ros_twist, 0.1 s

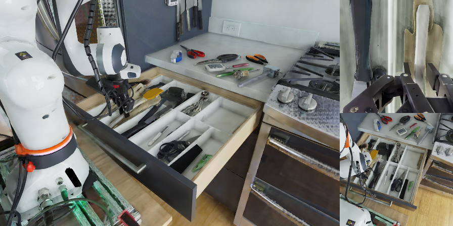R 306 150 -99, 1 -1 -100, -6 100 -1, 30. Camera -63 -514 412, 56 59 -57, 72 -70 -2

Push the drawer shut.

twist: {linear: {x: 0.003, y: 0.000, z: 0.050}, angular: {x: -0.02, y: 0.00, z: 0.03}}
gripper: {position: 0.030}
